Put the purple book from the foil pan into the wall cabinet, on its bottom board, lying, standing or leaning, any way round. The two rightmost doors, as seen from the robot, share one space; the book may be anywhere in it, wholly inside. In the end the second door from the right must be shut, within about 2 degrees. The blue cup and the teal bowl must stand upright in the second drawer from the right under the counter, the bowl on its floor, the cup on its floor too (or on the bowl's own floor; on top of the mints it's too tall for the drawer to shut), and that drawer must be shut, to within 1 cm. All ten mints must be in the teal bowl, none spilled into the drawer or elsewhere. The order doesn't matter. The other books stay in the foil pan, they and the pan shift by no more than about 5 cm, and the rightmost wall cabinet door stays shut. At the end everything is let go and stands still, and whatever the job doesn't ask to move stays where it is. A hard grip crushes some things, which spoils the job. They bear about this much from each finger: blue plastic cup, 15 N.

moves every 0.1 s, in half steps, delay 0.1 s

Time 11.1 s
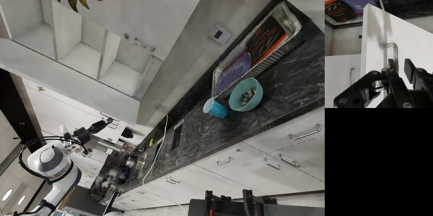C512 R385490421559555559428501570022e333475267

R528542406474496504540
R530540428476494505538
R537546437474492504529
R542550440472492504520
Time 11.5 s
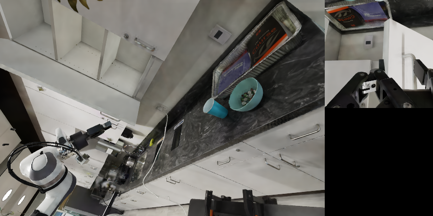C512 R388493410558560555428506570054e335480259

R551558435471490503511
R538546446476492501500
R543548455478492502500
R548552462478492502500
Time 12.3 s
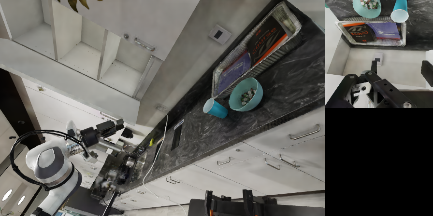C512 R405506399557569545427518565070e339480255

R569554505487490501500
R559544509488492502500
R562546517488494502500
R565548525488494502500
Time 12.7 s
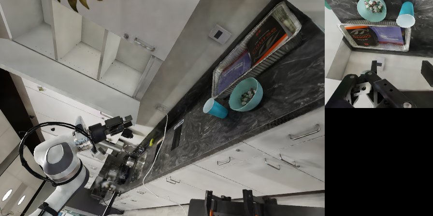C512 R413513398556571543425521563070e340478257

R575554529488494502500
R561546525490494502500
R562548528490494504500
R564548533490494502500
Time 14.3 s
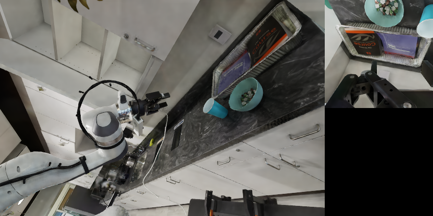C512 R448539413554575537423528557070e355453298

R560556570492498503500
R548546561494498504500
R548550568493498506500
R548552572491498505500
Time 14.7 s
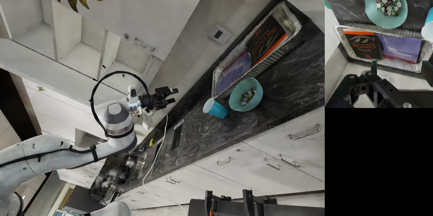C512 R455546419554577534422530555070e364450310

R551558580490498504500
R544548566492498503500
R543552568490500504500
R544556570488500504500
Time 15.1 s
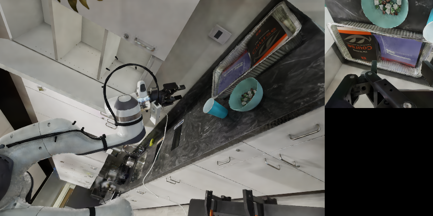C512 R460553427552578533420532551070e376450319

R543560579484500502500
R537550567488500504500
R535554571486500503500
R534558575484498502500
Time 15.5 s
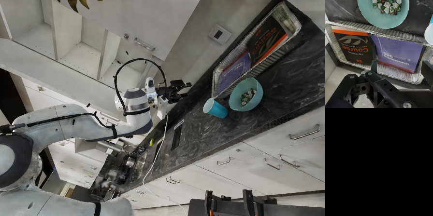C512 R464560435551581529419534548070e389452326

R533564583482498501500
R525552571484500502500
R520558576484500502500
R522560578482498501500
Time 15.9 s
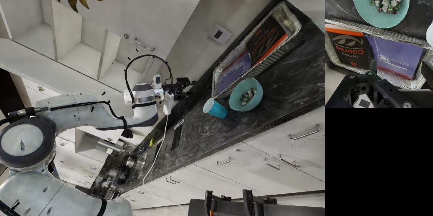C512 R467568443550583525418536544070e401457333

R521562580478496500500
R518554570480496500500
R519552564480496500500
R518548555483496499500
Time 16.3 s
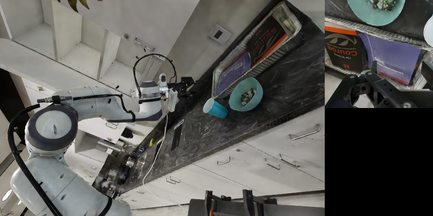C512 R468575452549585520417538540070e410464340

R519542549484496498500
R516538544484496498500
R515532537486496498500
R513526531486496498500
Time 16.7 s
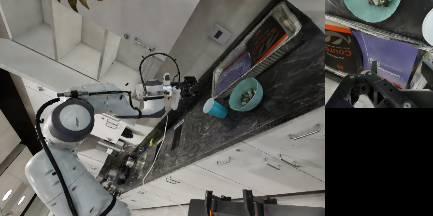C512 R469580458548586517416540537070e414469346

R513524525486498496500
R512522522488498497500
R510522522488498497500
R509520519488498497500
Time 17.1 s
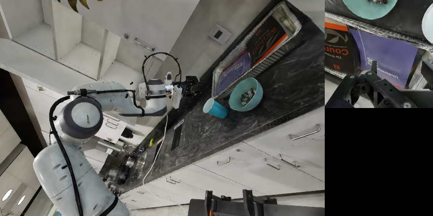C512 R470582461548587515416540535070e416473349

R509518515488498497500
R509514510488498497500
R508510508490498498500
R507508505490498498500
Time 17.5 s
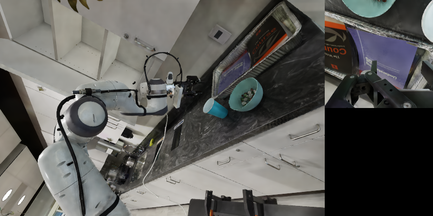C512 R470584463547587514415541534070e417475351

R506508502491500496500
R506508502491500496500
R503508503492500499500
R501506503
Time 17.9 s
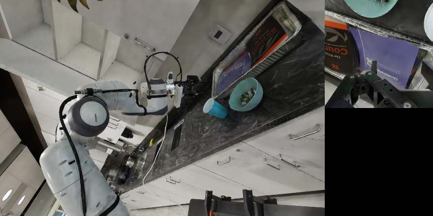C512 R471584463549587512416543533070e417476352

hold
hold
hold
hold
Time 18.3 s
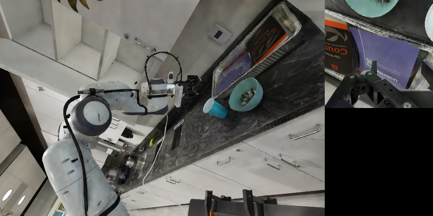C512 R471585464549587510416544532070e417477353

R496498498
R496498498
hold
hold
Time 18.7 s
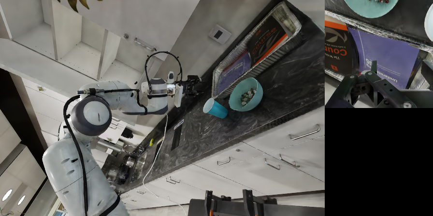C512 R471585464548587510416543532070e418477353

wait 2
R493504506498498499500e503504503
R481520531494490498500e516528518
R466540562490484494500e535566536
R460558596486478492500e554610557
R471572616486482492500e569652568
R502578614491492496500e574682568
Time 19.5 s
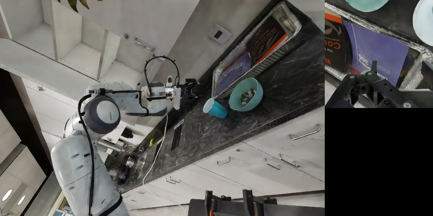C512 R465588470552585508416549522070e420483357

R544580592494504500500e571698558
R580582557495516502500e562696543
R596580525495524507500e548676531
R586566508499524508500e531636519
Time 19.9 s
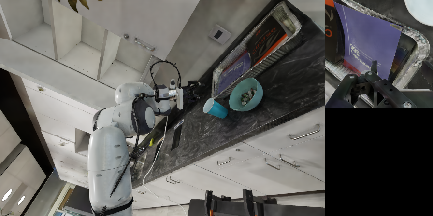C512 R466597481556583502418554517070e427504365

R559546505501518507500e517590511
R536520508502510505500
R519500512504504502500
R514488514
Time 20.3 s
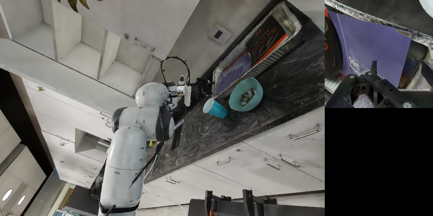C512 R473606480552585496417551522070e431518367

R514486514505502498500
R514488512506502496500
R511494509
R507500505
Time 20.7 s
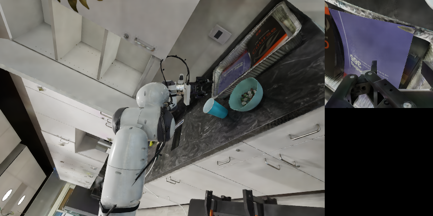C512 R474604481552585497417551523070e431519367

R504502502
hold
hold
hold
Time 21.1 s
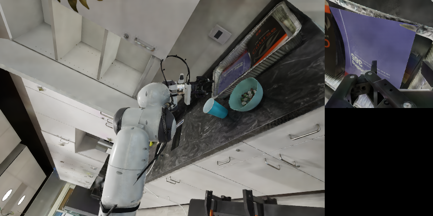C512 R475604482553585497418552524070e431520367

hold
hold
hold
hold
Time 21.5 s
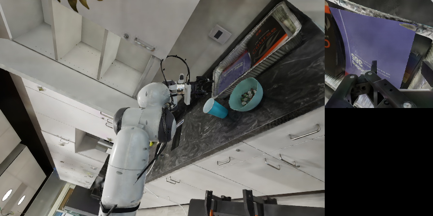C512 R475604482553585498418552525070e431520367

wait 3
R509516499501500507500
R521534502503502514500
R527548503504504521500
R528560505506506526500
R523560507504504526500
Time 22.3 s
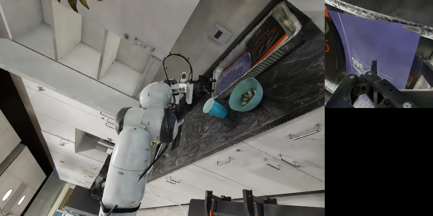C512 R478607481550587497417549528070e432522367

R518556510504502521500
R517546511502498516500
R518538510502496512500
R522534509501496509500
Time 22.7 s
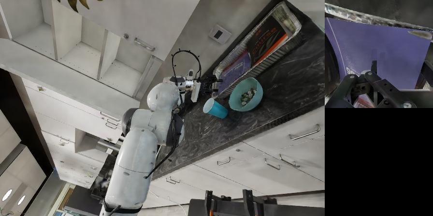C512 R482614480544590497415542531070e432527367

R527532507501494507500
R529528508500494500500
R532524507500492496500e485512515
R530516506498490488500
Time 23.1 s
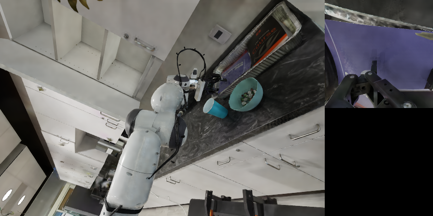C512 R486618479542591497414541531070e432530367

R528506505496488483500
R520488508492488477494
R515478511492486473494
R510470513490484468489
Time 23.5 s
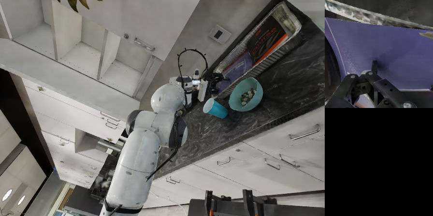C512 R489620479548588497416547527066e432530367

R506466511489486463493
R506458507490486461485
R507450503488488460491
R500500500500500500493
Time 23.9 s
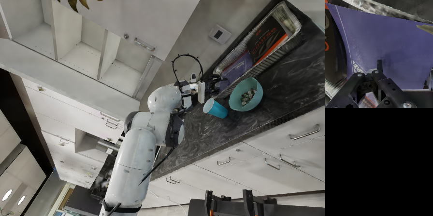C512 R489618481560580498422560519051e430529369

R500500500500500500500
R503502499
hold
hold
